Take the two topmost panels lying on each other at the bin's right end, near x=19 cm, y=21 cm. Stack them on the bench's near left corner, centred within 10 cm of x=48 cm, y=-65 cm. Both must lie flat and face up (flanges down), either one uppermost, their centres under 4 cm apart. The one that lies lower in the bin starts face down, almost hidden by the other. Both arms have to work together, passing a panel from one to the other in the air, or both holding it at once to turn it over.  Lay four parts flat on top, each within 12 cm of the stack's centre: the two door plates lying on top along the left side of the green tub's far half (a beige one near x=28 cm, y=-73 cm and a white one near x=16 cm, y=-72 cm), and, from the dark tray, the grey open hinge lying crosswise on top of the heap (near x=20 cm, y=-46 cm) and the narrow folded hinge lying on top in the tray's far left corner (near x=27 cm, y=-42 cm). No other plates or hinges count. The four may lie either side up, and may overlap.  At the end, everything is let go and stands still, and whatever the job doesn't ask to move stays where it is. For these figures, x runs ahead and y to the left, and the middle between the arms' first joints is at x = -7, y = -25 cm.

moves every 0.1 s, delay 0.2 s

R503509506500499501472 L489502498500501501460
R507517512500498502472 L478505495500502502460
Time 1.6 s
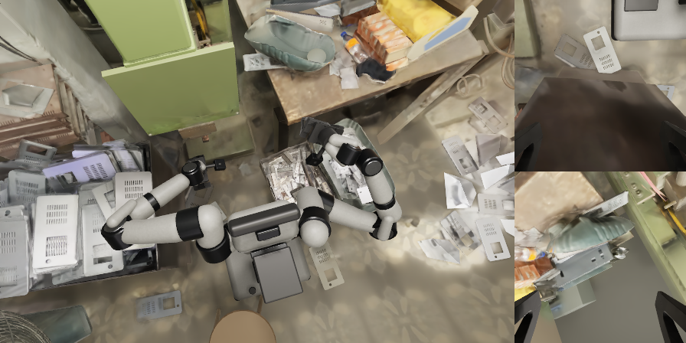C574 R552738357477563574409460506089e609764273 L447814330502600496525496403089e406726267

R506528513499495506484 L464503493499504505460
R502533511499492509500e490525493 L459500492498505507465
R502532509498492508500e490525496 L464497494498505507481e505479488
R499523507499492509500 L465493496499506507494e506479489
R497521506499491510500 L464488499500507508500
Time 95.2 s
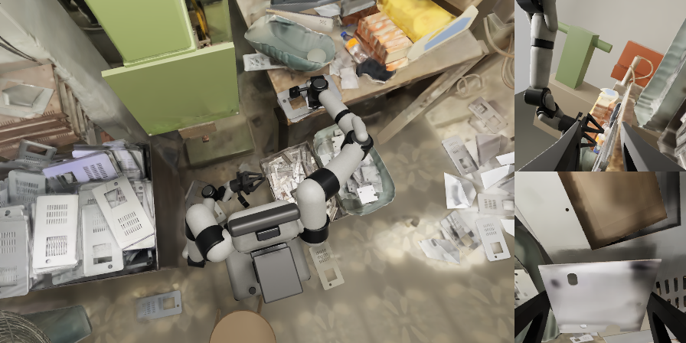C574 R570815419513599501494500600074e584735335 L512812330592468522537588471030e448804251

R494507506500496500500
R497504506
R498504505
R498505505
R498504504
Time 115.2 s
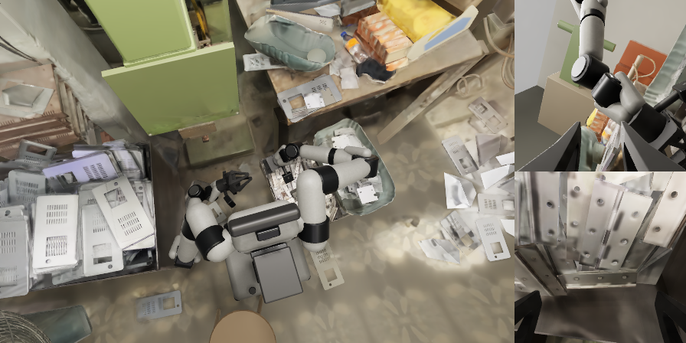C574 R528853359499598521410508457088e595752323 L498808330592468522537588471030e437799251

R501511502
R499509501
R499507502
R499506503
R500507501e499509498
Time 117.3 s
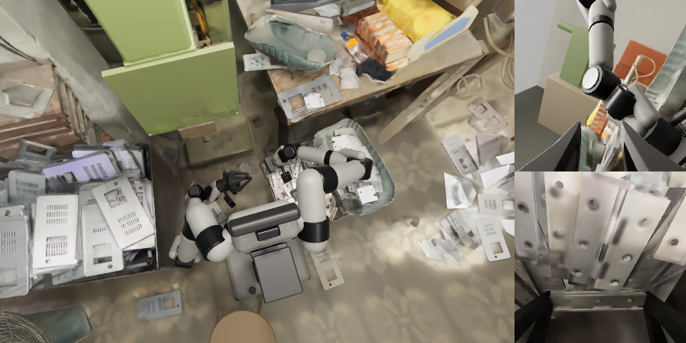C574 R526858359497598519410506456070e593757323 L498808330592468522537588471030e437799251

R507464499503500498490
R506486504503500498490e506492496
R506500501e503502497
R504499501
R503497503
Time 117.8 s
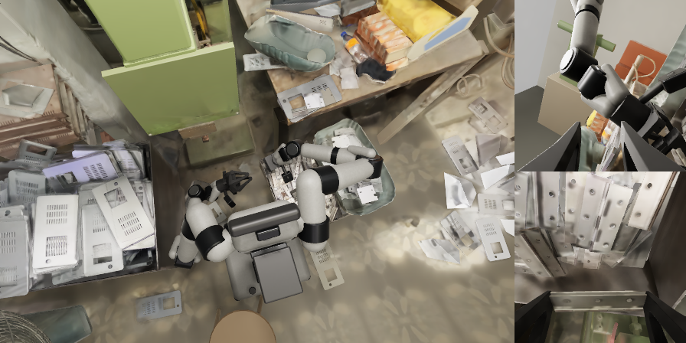C574 R527845356498598520410507456070e597749322 L498808330592468522537588471030e437799251

R503496504
R502497503
R501498502
R501499502
hold
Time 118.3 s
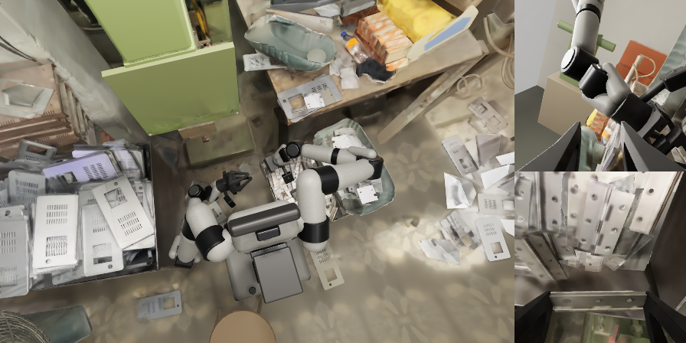C574 R527845356498598521410508456070e598748321 L498808330592468522537588471030e437799251

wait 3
R501483505
R502466509499500500490
R505455526500501501490
R508455536501502502490
R510461541500503503490
R512467543500504503490e499491504
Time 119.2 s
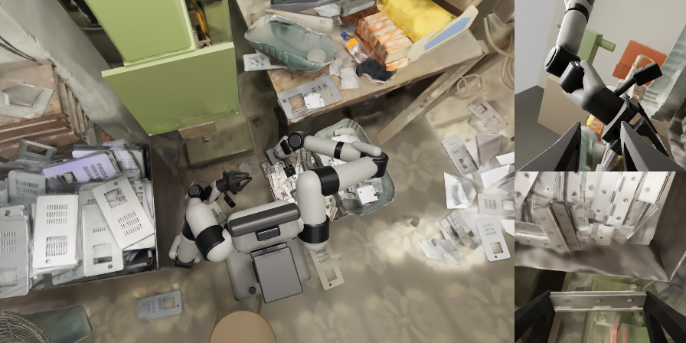C574 R529832362498598520411507456070e599742322 L498808330592468522537588471030e437799251

R510475539501504502490e498499505
R506483530500504503490
R506491523498503503490
R503487530500503504490
R503484536502504504490
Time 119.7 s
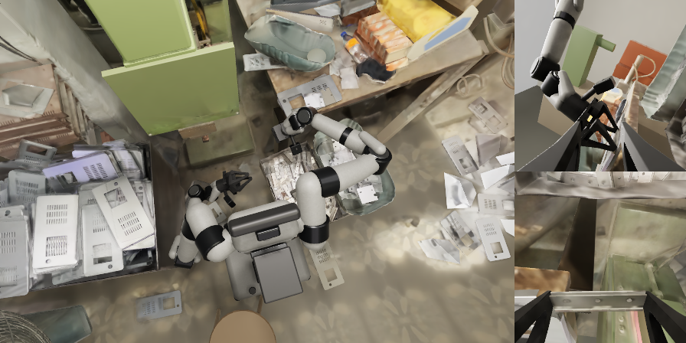C574 R536818383497598522408505462070e598737324 L498808330592468522537588471030e437799251

R503488533502505504490
R503492532502505504490
R504493534503505504490e491515509
R504494535503505504490e490517510
R504502533502506504490
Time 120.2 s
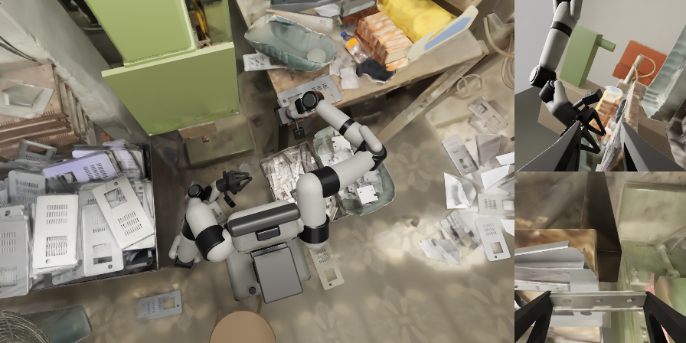C574 R539811399495596527405503469070e595738328 L498808330592468522537588471030e437799251

R503510529501507503490
R501508531502507504490
R500508533504506504490
R500511529503506504490
R497514522502505504490
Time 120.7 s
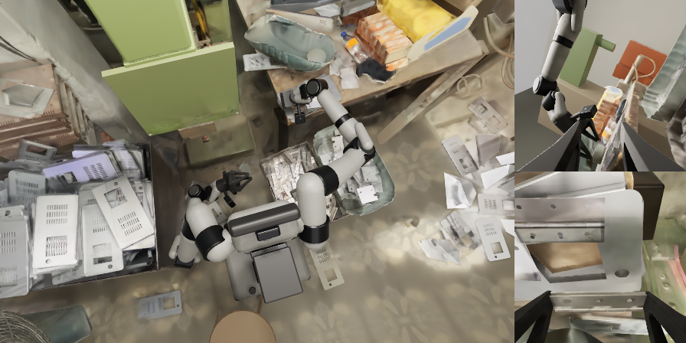C574 R544810418495593535402502481070e589745333 L498808330592468522537588471030e437799251

R496513517501504503490e485517507
R496509511501503503490e489513504
R495510506
R496513505
R496512505500501502490
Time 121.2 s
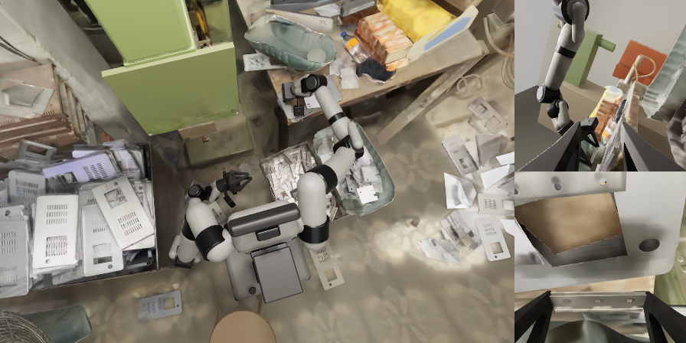C574 R545813429496591540401501489070e582750336 L498808330592468522537588471030e437799251

R494508505
R495507505
R496508504500501502490
R495507504
R495507505
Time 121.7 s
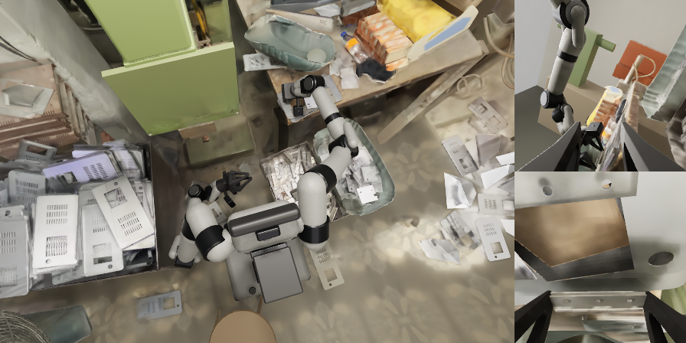C574 R546817431496592540401501489070e579752338 L498808330592468522537588471030e437799251

R496505503
R494500502
R495498502
R496499502
R496499502
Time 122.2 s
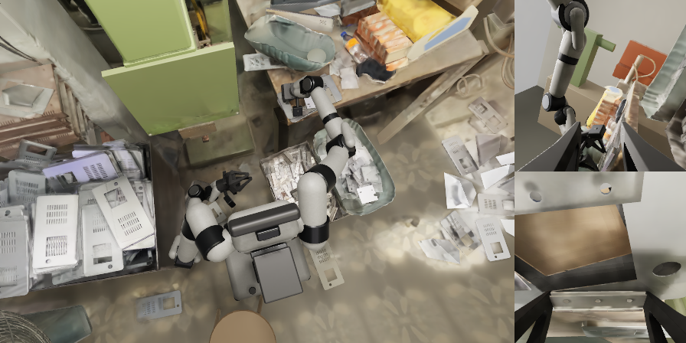C574 R546820432496592540401500490070e577753339 L498808330592468522537588471030e437799251

R495499502
R497499501
hold
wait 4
R500499500500501500520
R500499500500501500520
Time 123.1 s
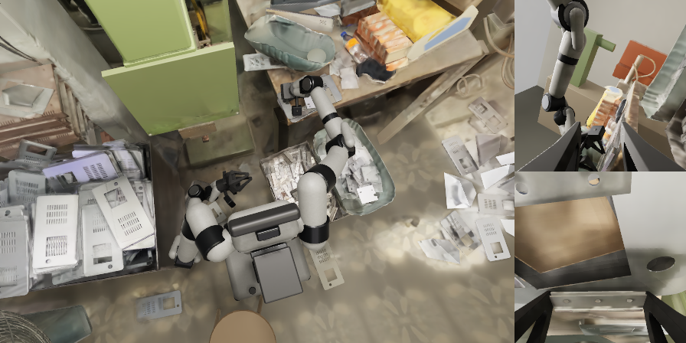C574 R545819432495591540401499490070e577753339 L498808330592468522537588471030e437799251

R502491494500500499519
R502482489
R506474474
R511473460
R514482457
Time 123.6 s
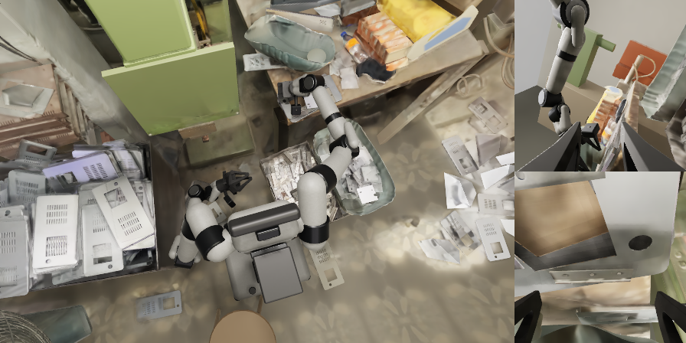C574 R543812430493591541401497490088e581751336 L498808330592468522537588471030e437799251

R516493460498501497500
R512497463497501497500e527488478
R508498473498500498500e517493485
R507499479
R507499479
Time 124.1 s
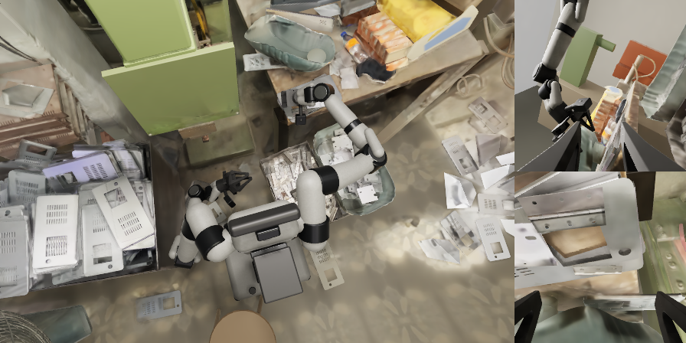C574 R545801412494591541401498490088e598742325 L498808330592468522537588471030e437799251

R505497480
R505499483
R503501485
R502502486
R501503487
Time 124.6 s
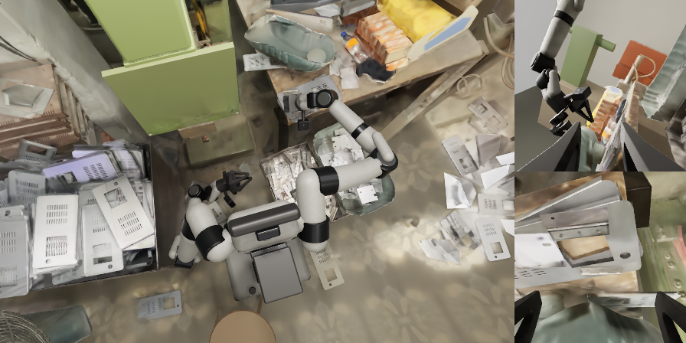C574 R548798405495590542400499491088e603736320 L498808330592468522537588471030e437799251

R501504487
R500505487
R500504486
R500505489
R500506492
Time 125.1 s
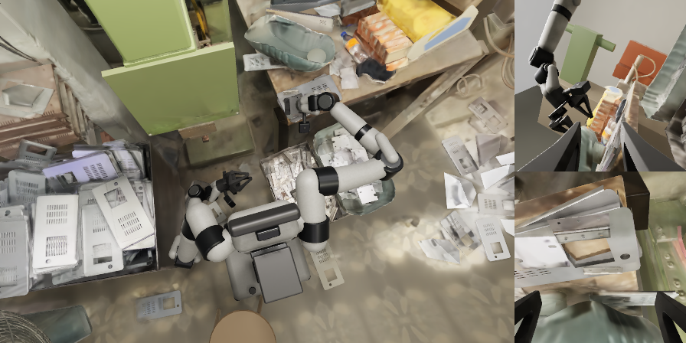C574 R548796402495590543400499491088e605733318 L498808330592468522537588471030e437799251

R499507494
R499507494
R499507494
R499507494
R499505495
R499502497
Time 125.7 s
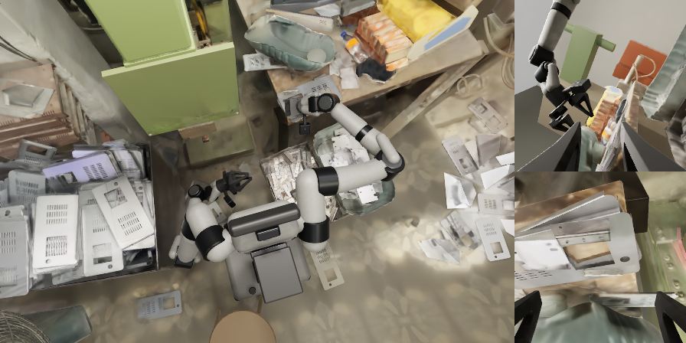C574 R548797401495591542400499491088e605731317 L498808330592468522537588471030e437799251

hold
hold
hold
hold
hold
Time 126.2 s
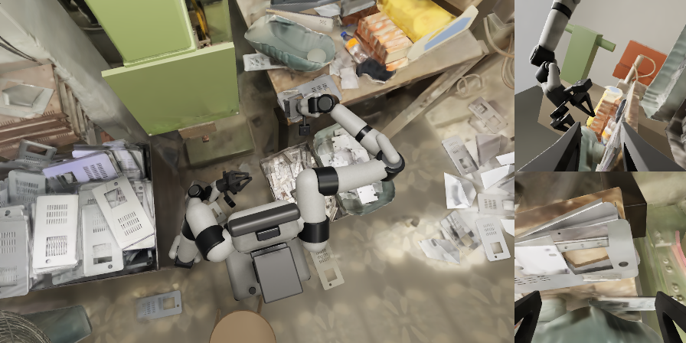C574 R548797400495591541400499490088e605732317 L498808330592468522537588471030e437799251

hold
hold
hold
hold
hold
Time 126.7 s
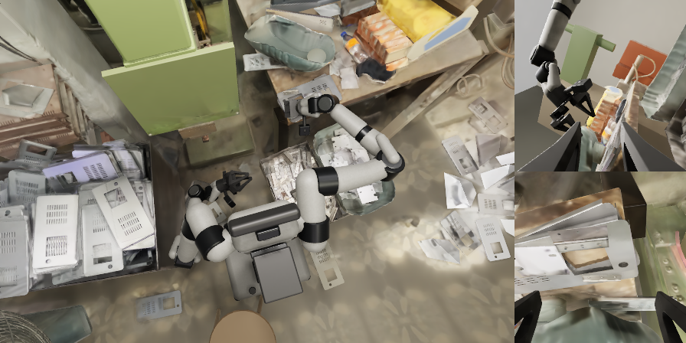C574 R548797400495591541400499490088e605732317 L498808330592468522537588471030e437799251

hold
hold
hold
hold
hold
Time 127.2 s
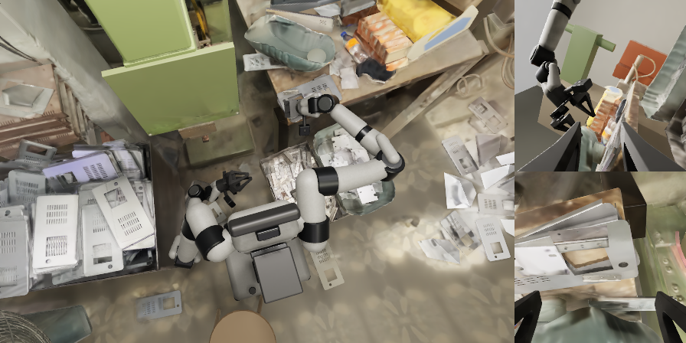C574 R548798400495591541400499490088e605732317 L498808330592468522537588471030e437799251

done
